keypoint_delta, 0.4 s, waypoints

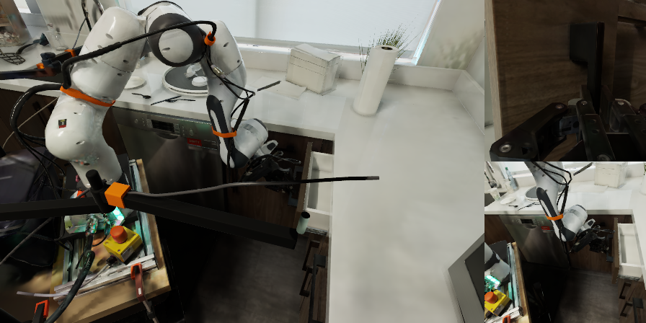R 187 734 681, 69 63 -35, -61 77 17, 15. Camera 615, 0 65 76, 100 0 0

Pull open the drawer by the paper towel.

R359497539489514505507491500
